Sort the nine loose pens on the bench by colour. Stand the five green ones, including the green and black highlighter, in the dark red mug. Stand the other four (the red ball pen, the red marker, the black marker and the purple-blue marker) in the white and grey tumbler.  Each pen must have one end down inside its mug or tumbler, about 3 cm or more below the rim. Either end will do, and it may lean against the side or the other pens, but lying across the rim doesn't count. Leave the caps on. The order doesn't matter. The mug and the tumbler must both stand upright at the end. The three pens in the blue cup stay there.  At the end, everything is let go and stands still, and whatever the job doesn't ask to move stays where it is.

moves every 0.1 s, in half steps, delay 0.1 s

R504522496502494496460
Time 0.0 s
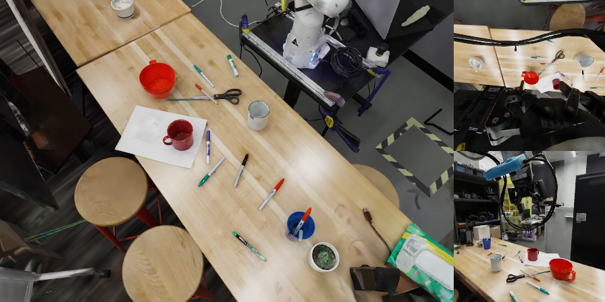C563 R484642475470594487562509422088e614601524

R510542490506488492460
R523588481517468479461
R533626471527448469471
R539660469539432461480
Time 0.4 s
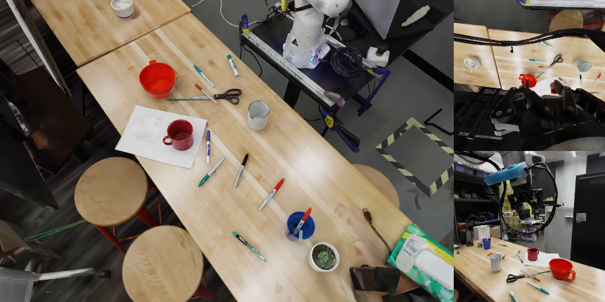C563 R487649473476596489568509427062e612600524

R539680469547422460489
R539692471551420464500
R537694473553418468500
R533694473555418476500
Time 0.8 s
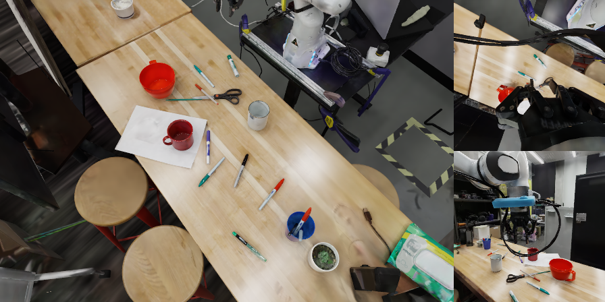C563 R494676468496600506591507459046e599593521

R531692471557416482500
R529686467560414490500
R529680465562412496500
R525666467558418500500
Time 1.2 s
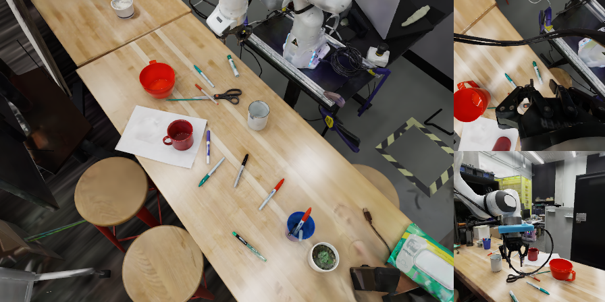C563 R500705463495594534600505501046e583586509

R521654471552428504500
R511618482536452505500
R502586490522470505500
R494548496510486502500
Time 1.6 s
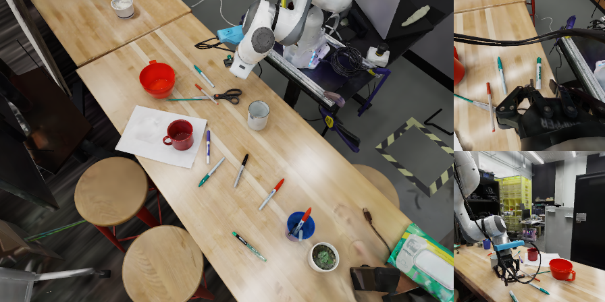C563 R504725460480584551593501536046e569584490

R488518496504496504500
R486500492
R486494490
R488494492
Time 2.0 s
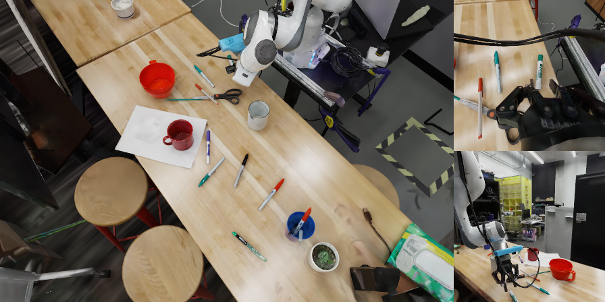C563 R505731461477581554591498541046e564585483

R490494494
R494496496
R496496498
hold
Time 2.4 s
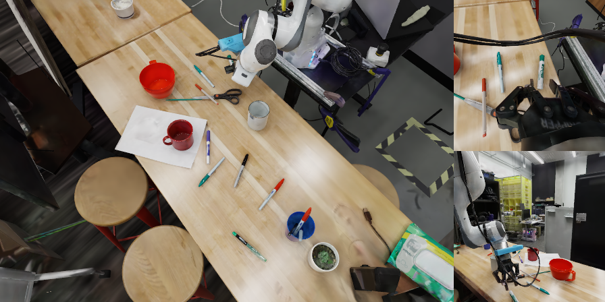C563 R503731460476581554591500541046e564585483

hold
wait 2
R500500506500504500500
R500502510500508500500
R499502516500514498500
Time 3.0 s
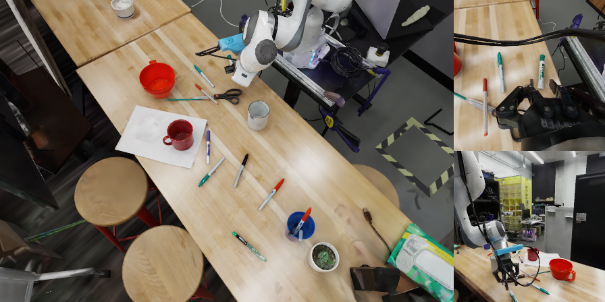C563 R503731460476581553592501540046e564585483

R499504522500516498500
R499506522502518498500
R501508522502516496500
R501512522502516496500
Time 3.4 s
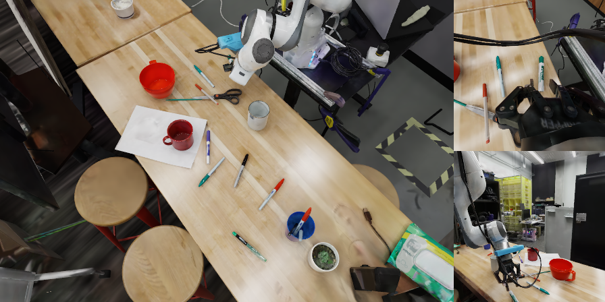C563 R502731462477581554593502536046e563585483

R501512520500514496500
R501516520500512496500
R501518516500508496500
R502520512500506496500
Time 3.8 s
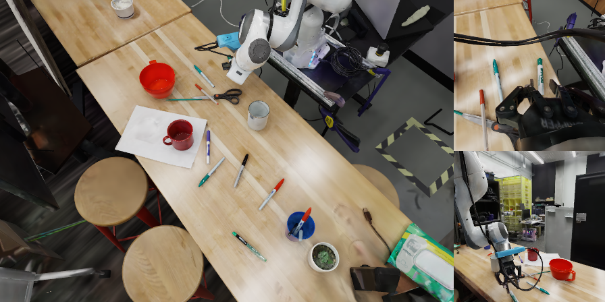C563 R502732464480580556595502532046e562586483

R502522508498504496500
R500526506
R498522504
R496520504
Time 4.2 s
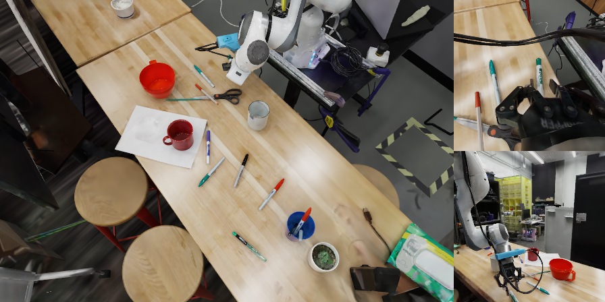C563 R503734465481580557595501530046e561586481

R496518504
R494518502
R496520502
R496520502
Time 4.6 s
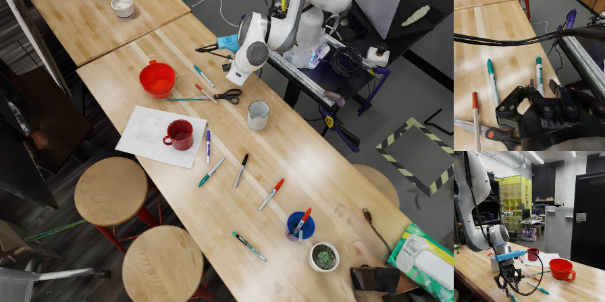C563 R503735465482580556595501530046e559586480

R496520504
R494520504
R494520502
R494520502
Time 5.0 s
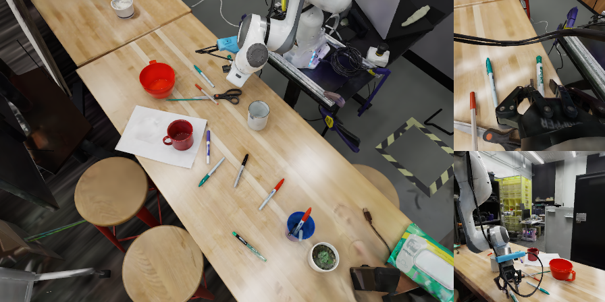C563 R503737466482580556595501530046e558587479

R496520502
R496520502
R496520504
R496520504
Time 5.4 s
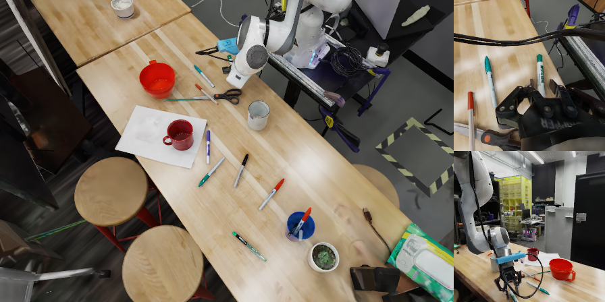C563 R503739465482580556595501530046e557588477

R496520504
R500500500500500500500
hold
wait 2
R500500500500500500460
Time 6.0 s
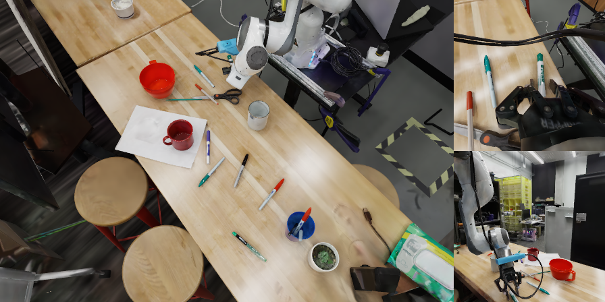C563 R503740465482580556595501530046e556588477

R500500500500500500460
R500500500500500500460
R502502500500500500467
R502504500498500500476
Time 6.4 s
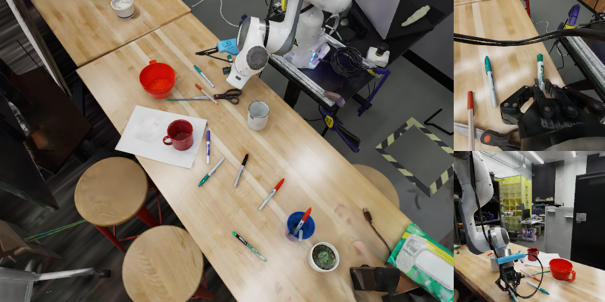C563 R503739465481580557595501530021e556588477

R502504500498500500483
R502504500498500500483
R502504500498500500483
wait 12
R500486500
R500470498
R485446471486510496490
R472424447476520493490
R447408406458536489490
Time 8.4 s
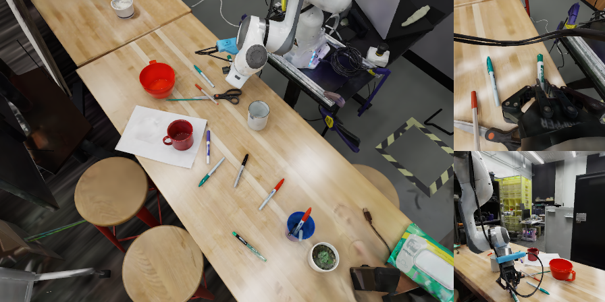C563 R502737463483582555596502527017e557587478

R426400380446546486490
R413402361440552488490
R407410353438552492490
R407418347438552498490
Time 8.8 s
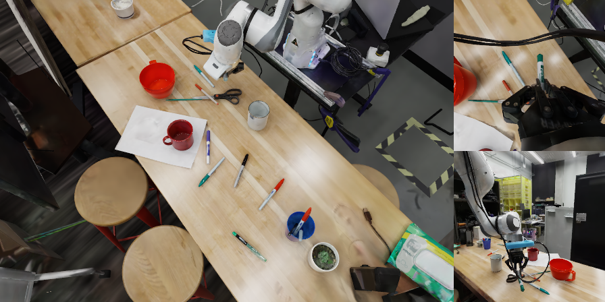C563 R491725445496594533600504502017e560586483

R407424341438552502490
R405426339438550506490
R401428339440550510490
R399428341441552516490
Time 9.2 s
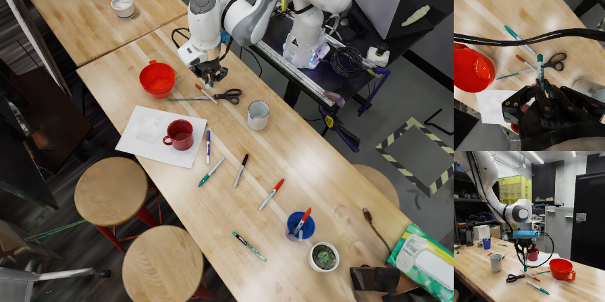C563 R478712421497600501596503473017e559586482

R401426341441554520490
R405426335441554526490
R407426331441554532490
R417446345447548532490
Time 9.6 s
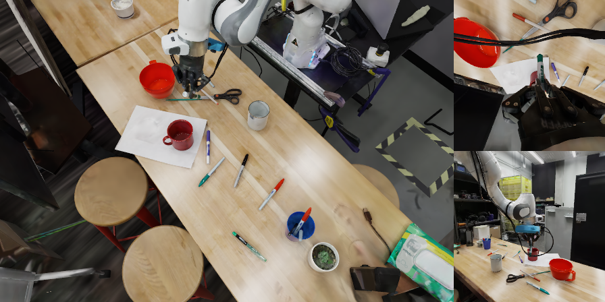C563 R462699399480594473585503447017e557587479

R427466362453544530490
R443496400467530521490
R456516431480520513490
R469516459490510506490
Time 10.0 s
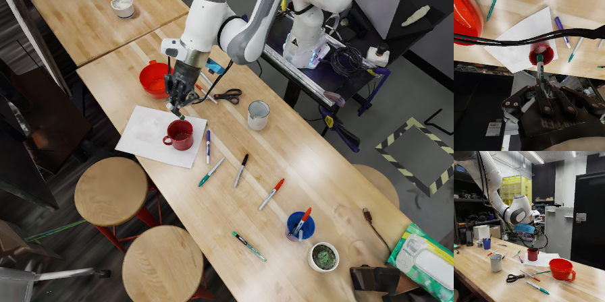C563 R452694380459582459572501430017e553590472

R479508475494506502490
R486498486
R492494488
R494494492
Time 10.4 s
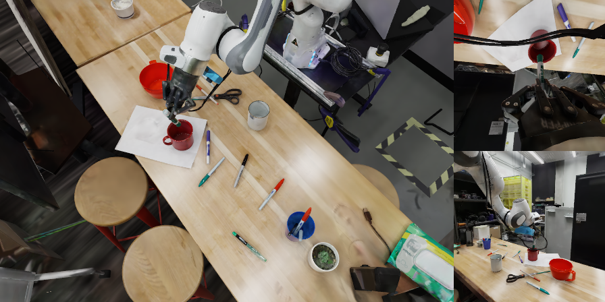C563 R450696378456580459569501428017e550592468

R496496492
R498498492
R500500494
R500502496
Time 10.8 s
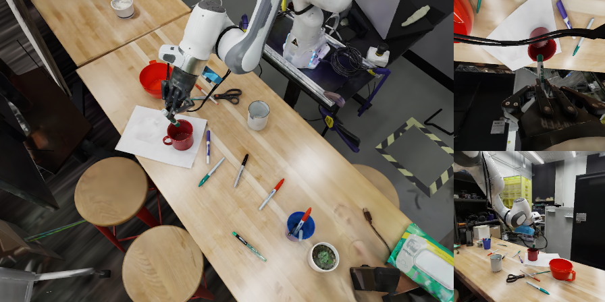C563 R449695377456579458568500427017e550592468

hold
hold
hold
hold
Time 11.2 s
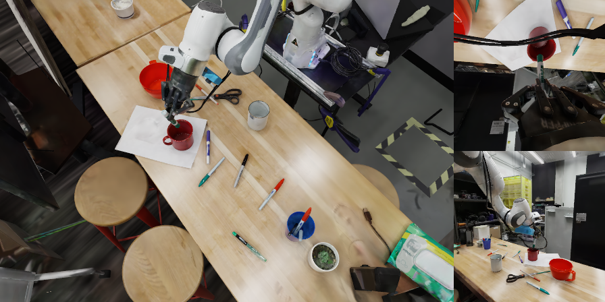C563 R449696376456579458569499427017e550592467

hold
hold
R504506502
R508512502
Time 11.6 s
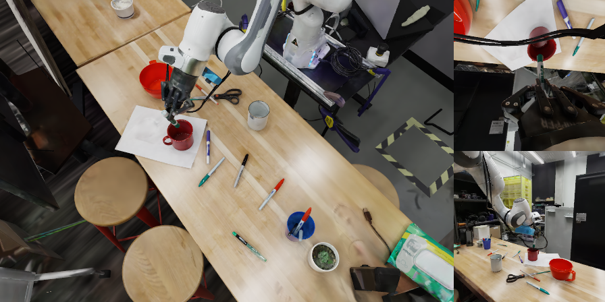C563 R449696376456579458569500428017e550592467

R510530502
R514546504
R512562504
R506572508
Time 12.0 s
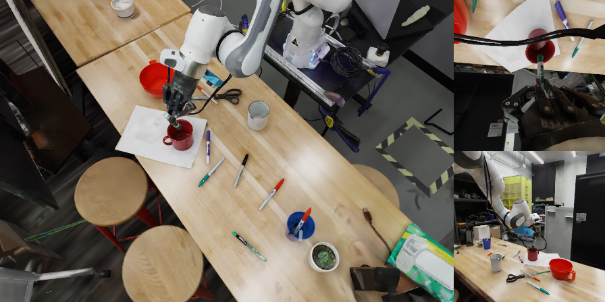C563 R451699376457580458569499428017e549593466

R502576510
R498576510
R496566510
R498556508
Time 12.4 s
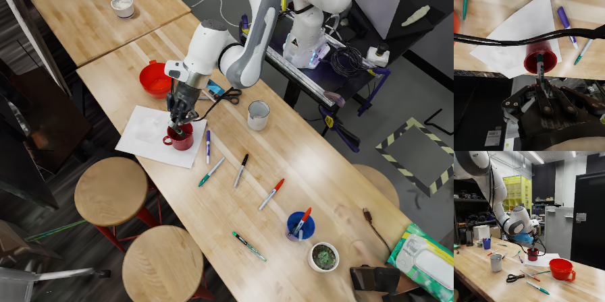C563 R451710376457580458569499428017e544596462

R498536506
R498522504
R498508504
R496500502
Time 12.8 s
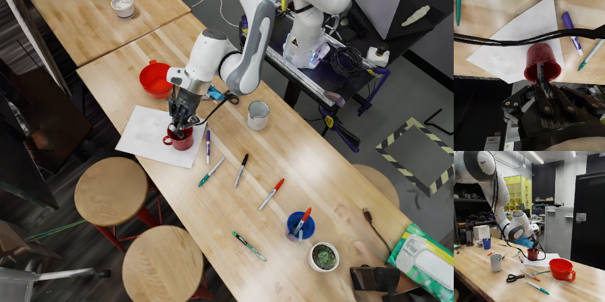C563 R451717376457580459569500428017e540599460

R496496502498500504518
R496496502498500504518
R498496504498500502518
R498498504498500502509
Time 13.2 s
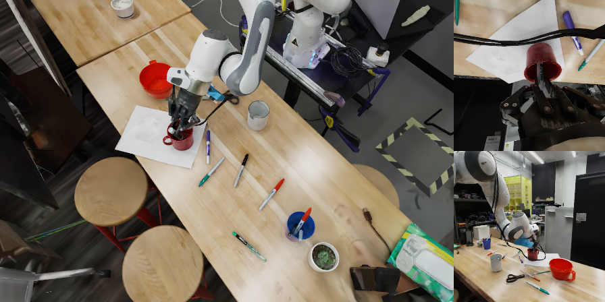C563 R451717376457580458569500428029e539600460

R498500506
R500500506
R504502504
R506502502
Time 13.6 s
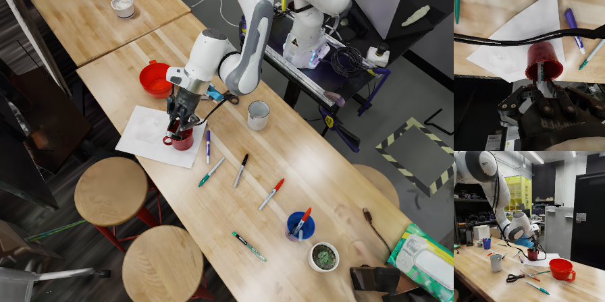C563 R450717377456579457569499428035e539600461

R506500500
hold
hold
hold
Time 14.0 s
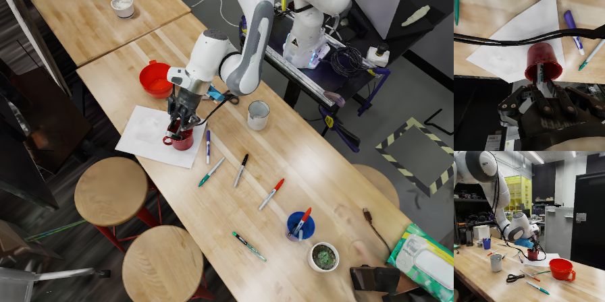C563 R451717377456579457569500428035e539600461

hold
hold
hold
hold
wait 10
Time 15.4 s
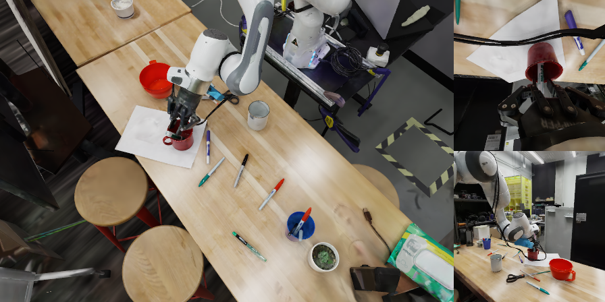C563 R451717377456579457570500428035e539600461

hold
hold
hold
hold
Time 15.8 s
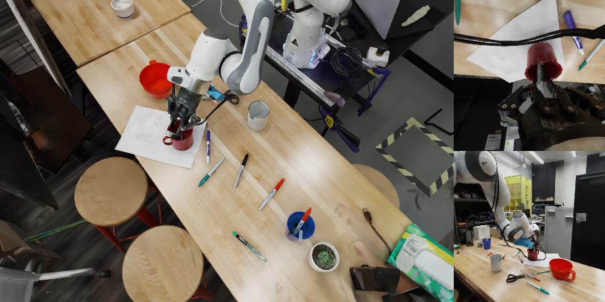C563 R451717377456579457569500428035e539599461

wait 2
R504490508502496498500
R510480514504494496500
R519474533512480488500
R526470551521470481500
R533474581535450475500
R539480603545436471500
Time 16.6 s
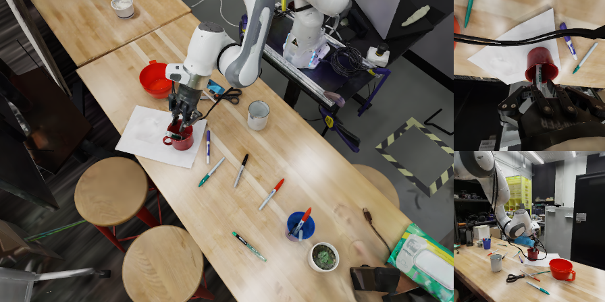C563 R453715379462583458573499432035e540597465

R546496618553426472500
R546506620555420474500
R546520620559418478500
R544530620561418482500
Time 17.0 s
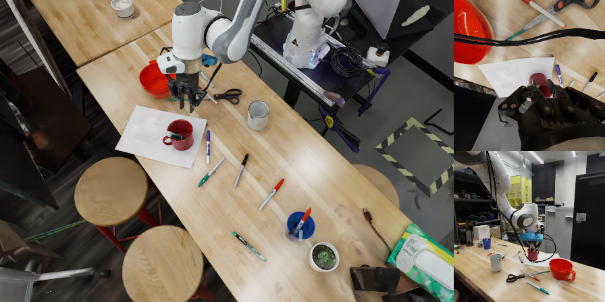C563 R460714397487596475591501459035e545592474

R542536619562420488500
R540538619562420492500
R540536615562420500500
R544534614562420504500
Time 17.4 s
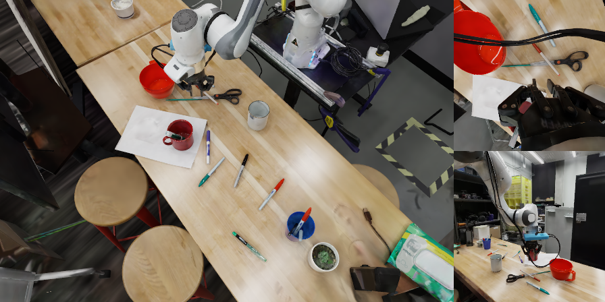C563 R467720418498600507600502497035e546591475

R546532608560420512500
R547526604560420516500
R539524587549430518500
R532522573539442517500
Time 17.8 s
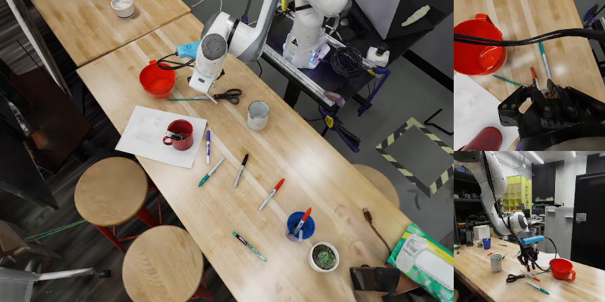C563 R473727438481590540591501541035e548590475

R520520549524462513500
R511520530512476508500
R504512508504486502500
R498508494498492500500
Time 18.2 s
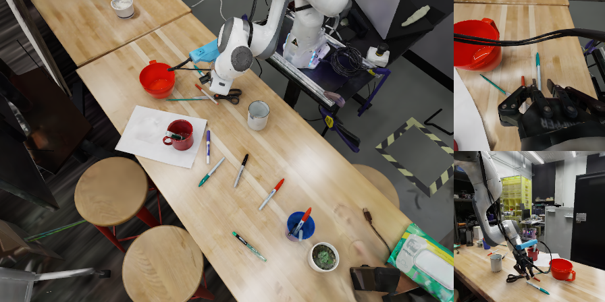C563 R477730448466581548581499558035e551590475

R499504484496496500500
R499502480494496500500
R499504480494496498500
R501504480494496498500
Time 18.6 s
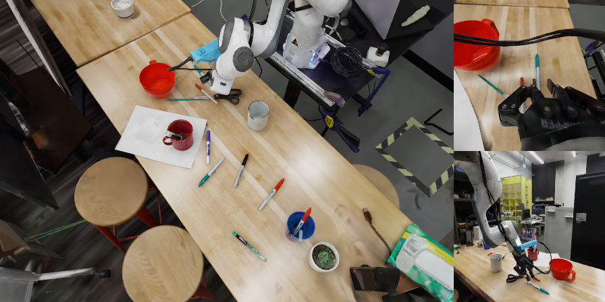C563 R477731449465580549580499559035e551590475

R501502484
R500502490
R500500494
hold
